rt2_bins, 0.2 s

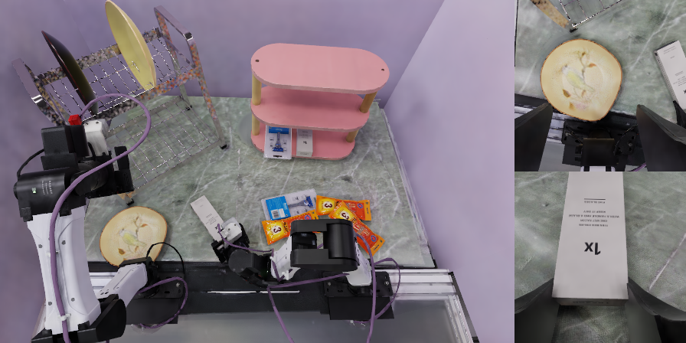R 147 99 22, 77 58 -26, 61 -79 2, 55. L 174 337 315, 62 11 -78, 17 -99 0, 77. Camera -172 13 941, 52 -2 -85, -1 -100 2

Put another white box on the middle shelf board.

0 130 123 142 127 128 127 142 128 128 128 128 128 128 29
